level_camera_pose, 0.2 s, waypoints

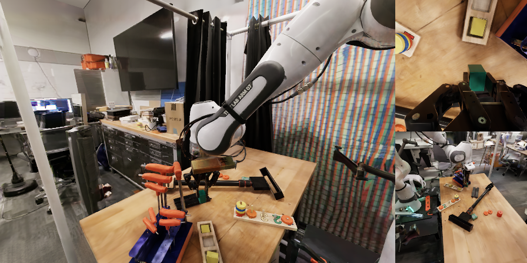R 8 373 530, -1 100 2, -96 -1 -28, 25. Camera 474, -1 24 97, 100 2 0
R502593383499600502404499472025

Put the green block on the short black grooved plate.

R496596395500600500406500467000
